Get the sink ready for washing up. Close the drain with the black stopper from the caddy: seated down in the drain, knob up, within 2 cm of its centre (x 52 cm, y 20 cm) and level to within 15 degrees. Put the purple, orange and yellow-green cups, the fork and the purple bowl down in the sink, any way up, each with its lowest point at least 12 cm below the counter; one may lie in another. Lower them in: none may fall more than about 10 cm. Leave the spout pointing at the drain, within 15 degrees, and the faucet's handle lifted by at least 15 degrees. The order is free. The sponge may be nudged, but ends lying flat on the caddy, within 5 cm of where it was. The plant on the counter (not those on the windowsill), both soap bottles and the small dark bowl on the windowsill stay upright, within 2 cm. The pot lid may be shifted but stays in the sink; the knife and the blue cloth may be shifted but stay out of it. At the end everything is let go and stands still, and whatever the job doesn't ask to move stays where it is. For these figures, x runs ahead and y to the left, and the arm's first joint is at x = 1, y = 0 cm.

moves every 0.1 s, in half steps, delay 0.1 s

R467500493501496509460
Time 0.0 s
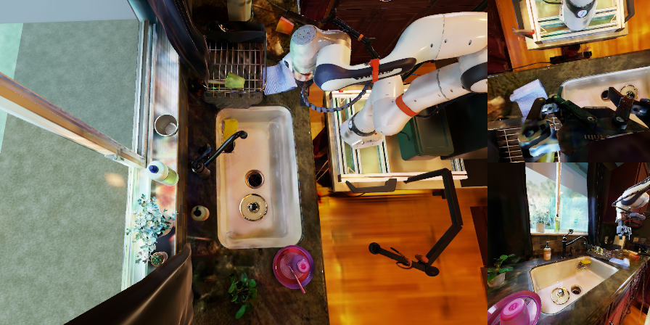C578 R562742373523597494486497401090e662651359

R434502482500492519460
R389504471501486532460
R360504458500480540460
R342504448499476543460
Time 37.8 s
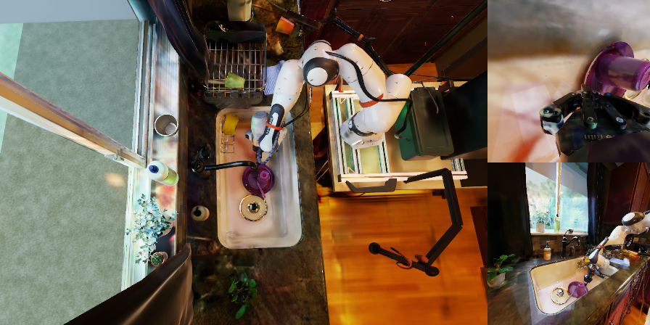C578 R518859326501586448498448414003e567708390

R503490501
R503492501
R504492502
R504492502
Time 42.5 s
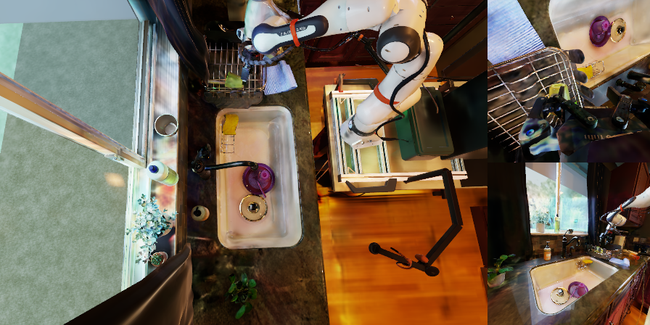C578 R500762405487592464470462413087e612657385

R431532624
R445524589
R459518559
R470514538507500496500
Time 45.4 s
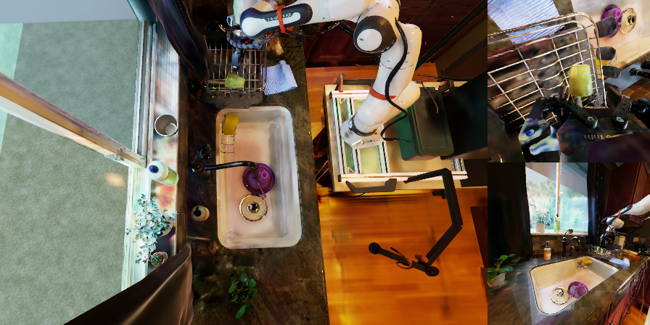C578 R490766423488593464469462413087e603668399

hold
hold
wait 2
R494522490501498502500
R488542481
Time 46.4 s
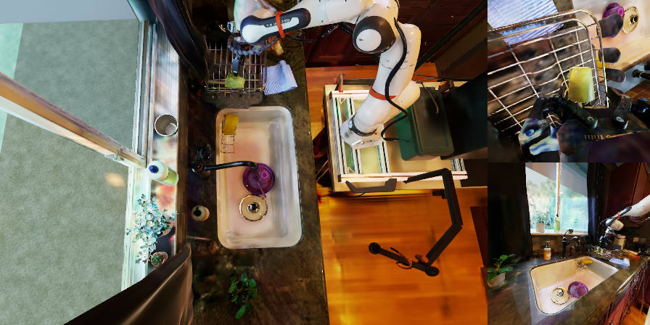C578 R490773420488593464470462412087e602669399

R481570481
R480566484
R482564483
R482564483
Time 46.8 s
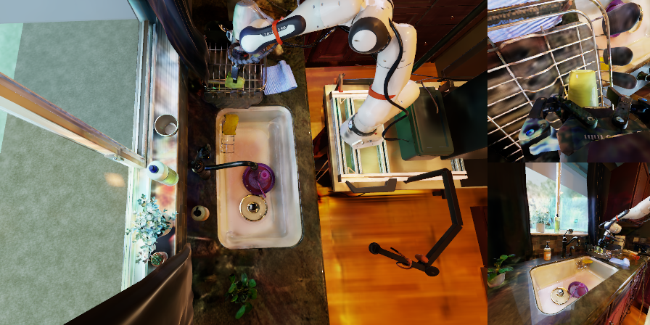C578 R489781416488592464470462412087e599671400

R483548487
R484534494
R487520499
R488514503
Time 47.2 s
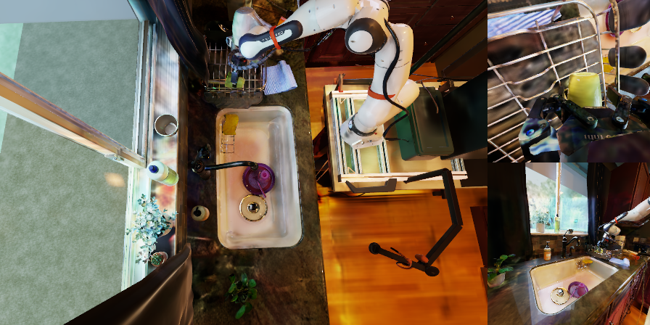C578 R488787414488592464471462412087e597673401

R488512503502498499460
R488512503502498499460
R487512501500498500460
R487508501500500500460
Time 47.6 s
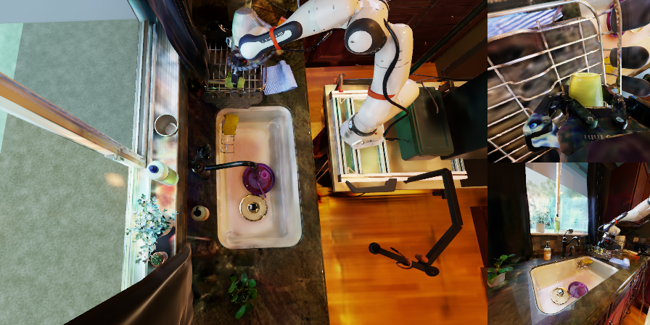C578 R488787414489593464471463412067e597674401

R489508502500500500460
R494508502500500500460
R498508501498500501460
R502508499
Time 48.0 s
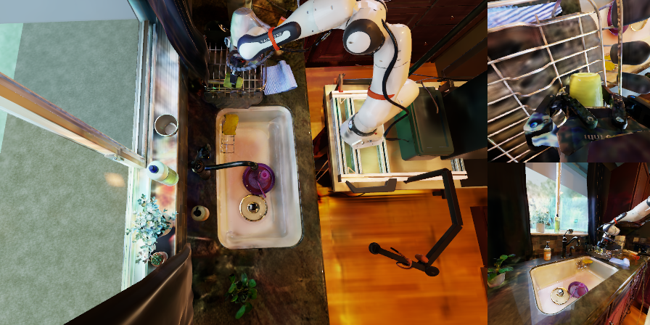C578 R486787414488593465471463412066e596674401

R503508498
R503508498
R503508498
R503508498
R503508498
R503508498
R503508498
R503508498
R503508498
R503508498
R503508498
R515498502
R528490506
R556484507
R585480508
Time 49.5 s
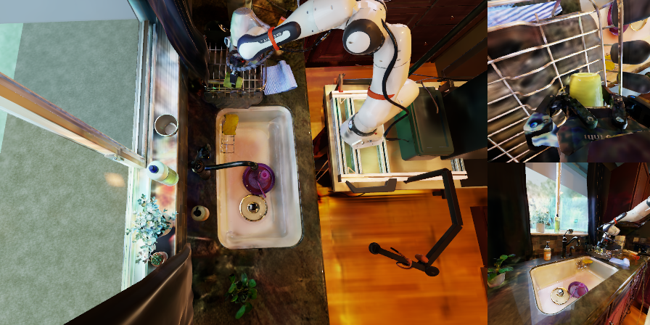C578 R487787415488593465471463412066e597674401

R614474504
R630466496
R626436494
R613404492
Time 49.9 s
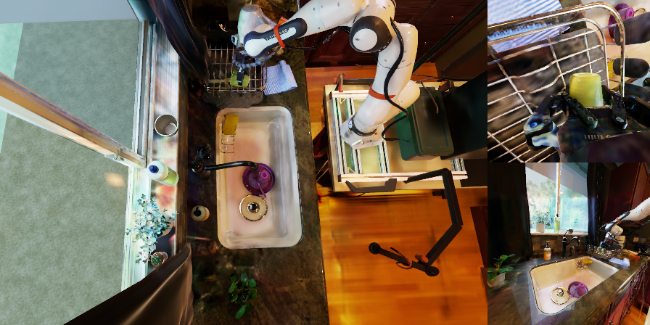C578 R497786417489593464471462412066e602670399

R584358480
R566328466
R550332419501498502490
R542352379
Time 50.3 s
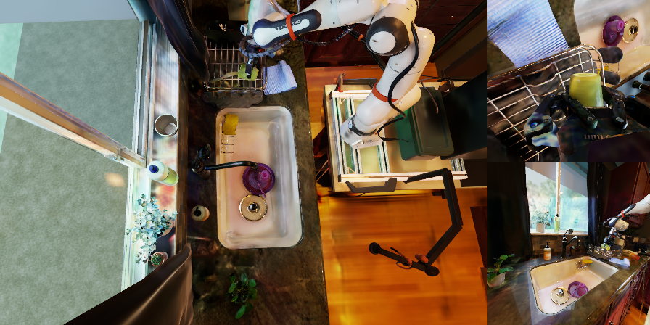C578 R505770417489593464470463412066e610660390

R540408338503498501490
R542458315504500500490
R544502307505502497490
R544526311506502498490
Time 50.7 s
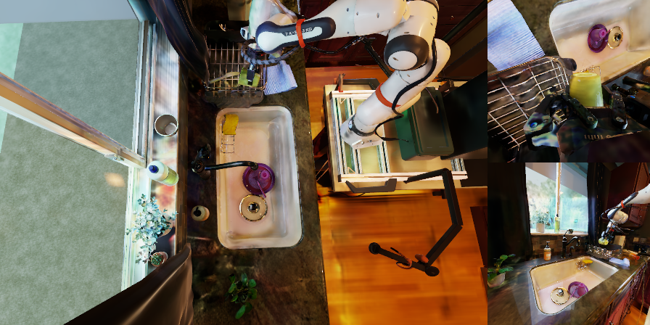C578 R506756396490593465473463411066e616653374

R541556330507504500490
R538578346507506500490
R536608373506506501490
R533630394503506501490
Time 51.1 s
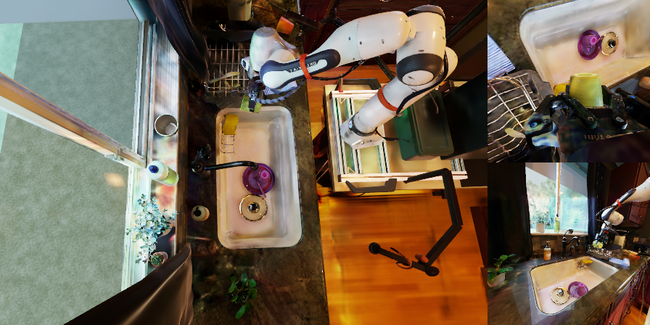C578 R508764369492594468473467409066e618651364

R527646412
R519660422500506500490
R511670431
R507674436
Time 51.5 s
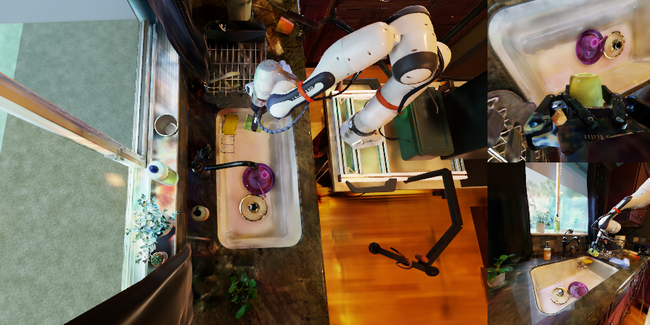C578 R511785354490595471472469409066e612654367

R502676451
R499678465
R494674483
R485670491
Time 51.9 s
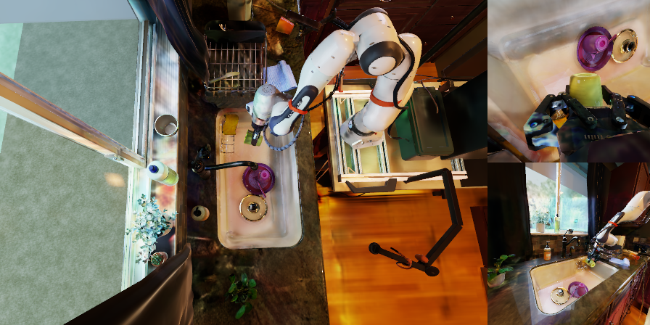C578 R512812346490595471472469409066e594665378

R479658497
R477650501
R481628503
R484608505
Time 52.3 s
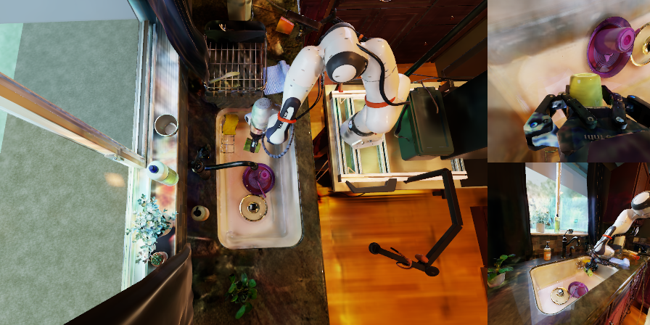C578 R511837344491595470471469410066e577683381

R488576507
R489550509
R492528510
R493516511
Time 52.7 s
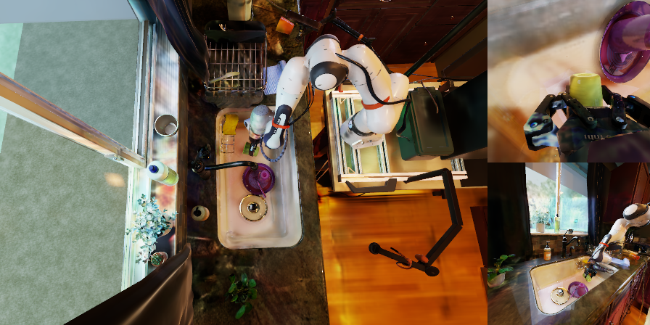C578 R510852343491595470469468410066e569695382

R496512512
R498512511
R499506510
R499500510
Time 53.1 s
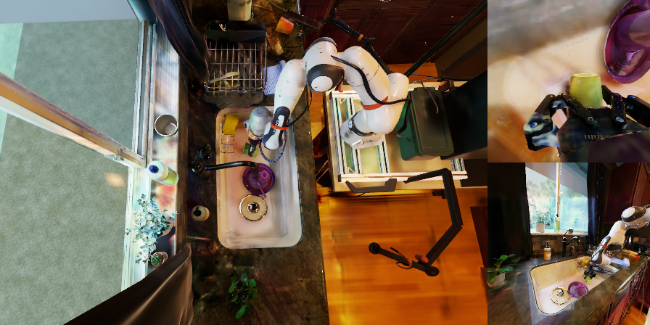C578 R509855343491595470469468410066e568699382

R502498511
R503498512
R503498512
R504498510
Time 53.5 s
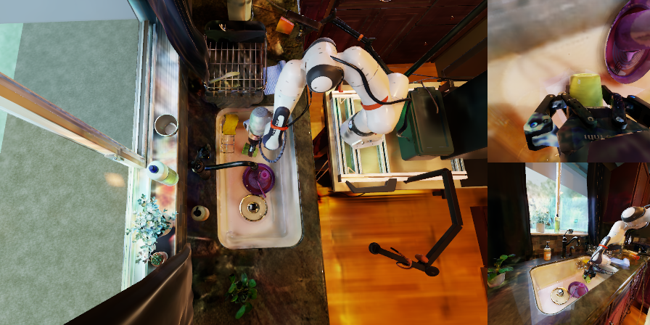C578 R509856343491595470470468410066e567699382

R504498510
R505498508
R504498507
R506498506
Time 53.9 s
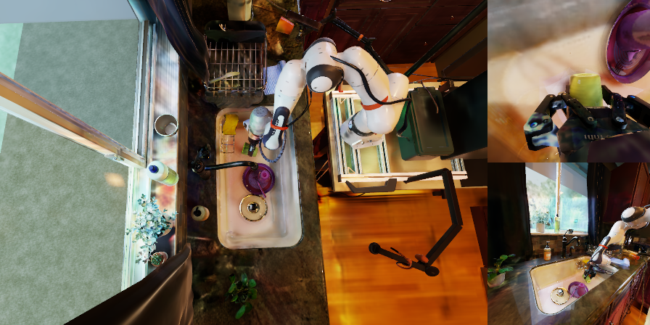C578 R508856344490595470471468410066e567699382

R506498506
R506496506502500499521
R506494506502500499521
R509472514502500499521
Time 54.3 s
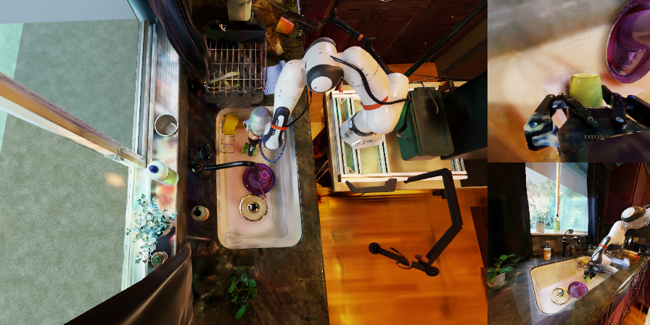C578 R508856344490595470471469409069e568699382

R511448517502500499513
R512410519
R517376523500500496500
R529334520498500489500
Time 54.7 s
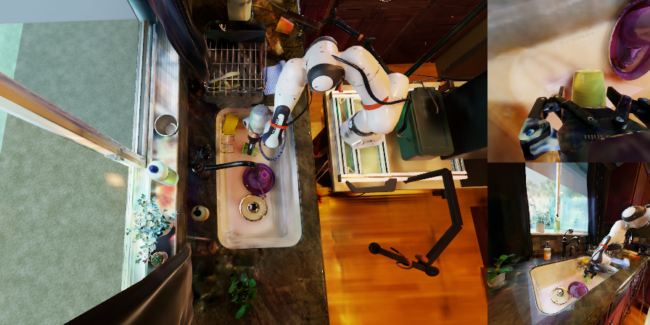C578 R507853347489595471471470409086e569696382

R537304514499500484500
R544284510502502480500
R548278505502504477500
R553278502504506476500
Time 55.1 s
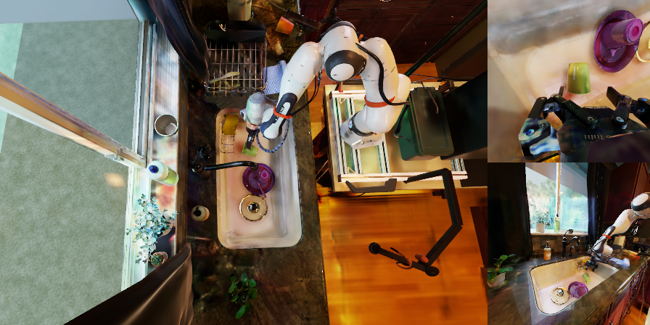C578 R507830351495596471472471409086e580679382

R554284504504506476500
R560294516505508478500
R566304529504508481500
R573316548505508485500
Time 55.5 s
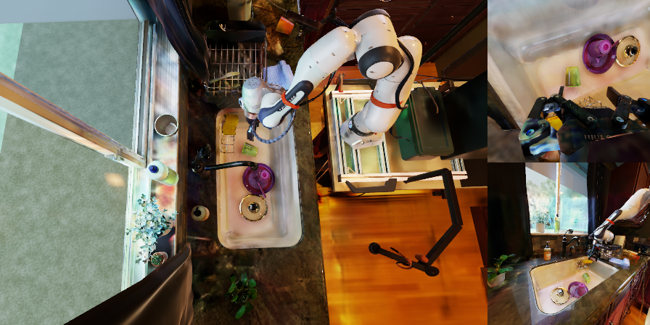C578 R511800353506596473470476408086e598661374

R579324561504508488500
R582334574505506492500
R586342583504506495500
R579358599503504498500
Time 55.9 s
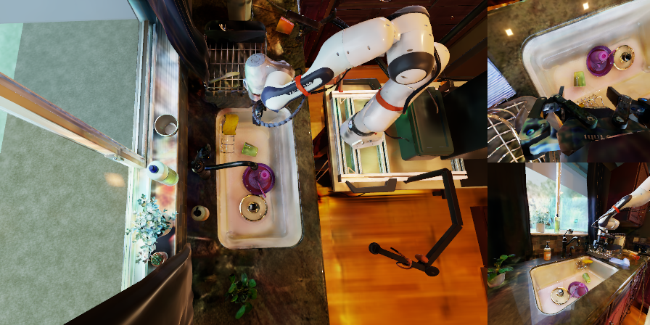C578 R519776365511597477466482408086e614652365

R572372611502504499500
R557398627502504499500
R539418641501504502500
R522446654
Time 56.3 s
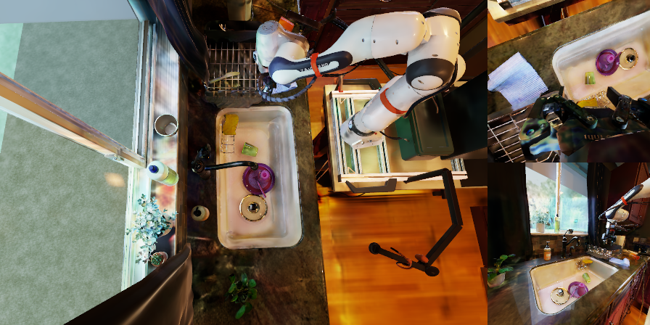C578 R528758385511597480464485408086e626649360

R509468664503500501500
R499484666503500501500
R488494668
R482500670500500500500
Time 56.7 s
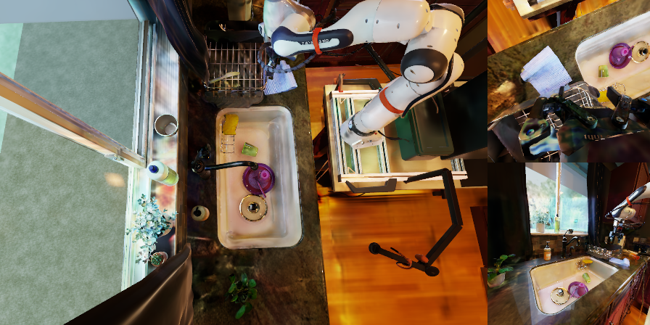C578 R531753411508598483463487408086e625650366

R479500672500500500500
R479498672500500500500
R479494672500500500500
R479492672501500502500
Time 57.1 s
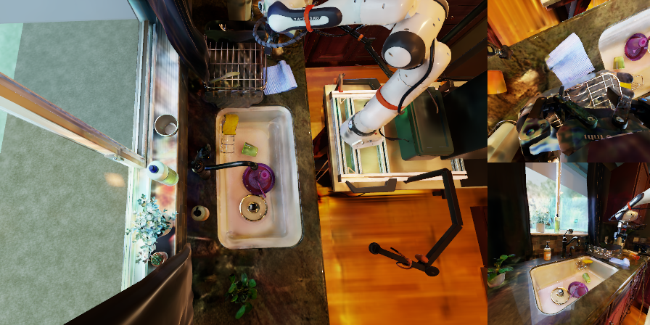C578 R530755439506599485462488408086e617654378

R478490675
R485494675501498502500
R491496676
R506504674500498500500
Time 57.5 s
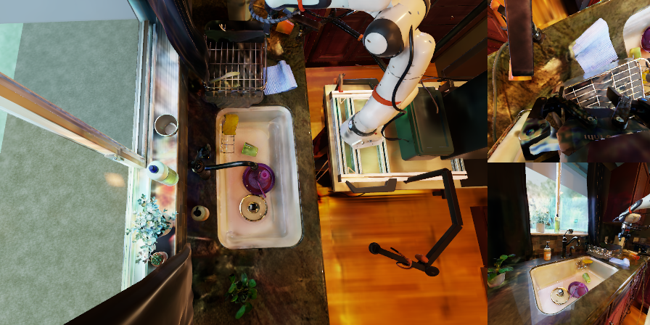C578 R529755466503599487462489408086e610661392

R519508672
R536514669501500497500
R545518665
R556524656
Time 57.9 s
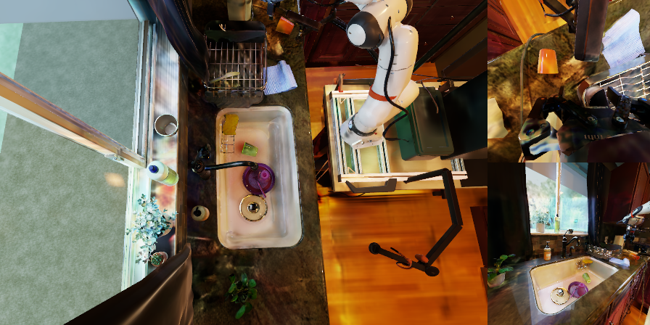C578 R535759493504599488461491408086e605672406

R561530649
R567554595499500498500
R570574543
R561576492
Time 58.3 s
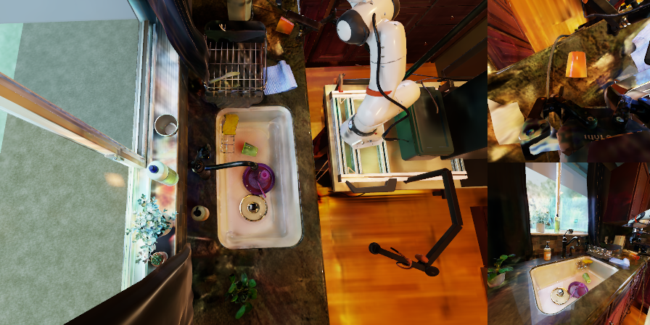C578 R547767514505599489461491408086e605685418

R551566461
R532532454
R519500455
R511476465
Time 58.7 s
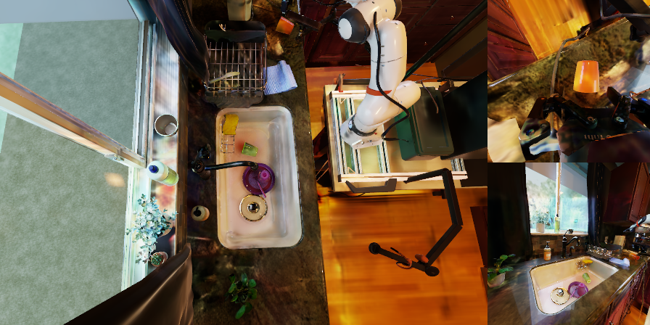C578 R554781514505599488460491409086e607685419

R506466472
R502472477
R501484483
R500498488
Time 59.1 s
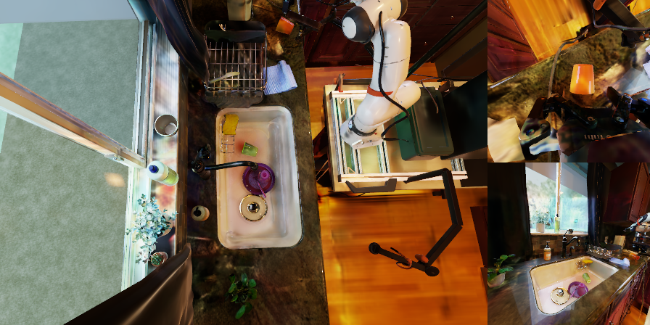C578 R555777511505599489461491408086e608680416

R501508497
R499512503
R498508508
R496504509
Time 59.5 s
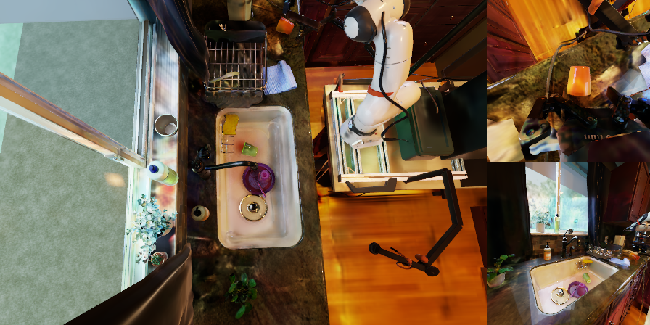C578 R555777509505599488462491408086e609679415

R496502509
R496502509
R496502509
R495502508
R495502508
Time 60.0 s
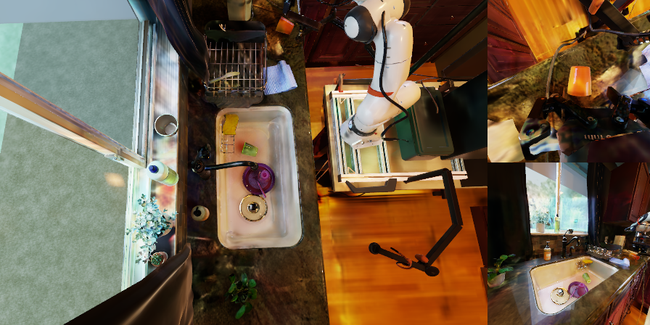C578 R556777509505599488461491408086e609679415

R496502505
R497500502
hold
hold
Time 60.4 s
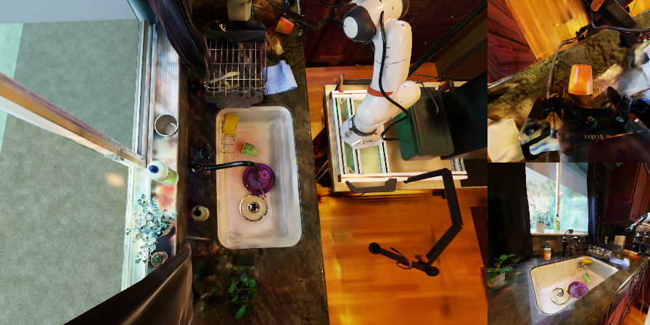C578 R555777510505599489461491408086e608680416

hold
R502498496
R502498496
R502498496
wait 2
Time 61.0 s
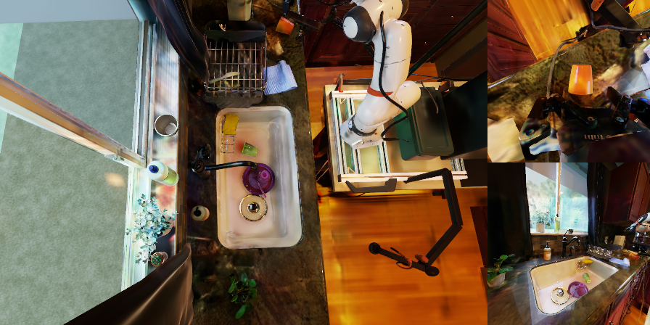C578 R555777510505599488461491408086e608680416

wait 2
R500528496
R499558491500504500500
R499586487
R498606485
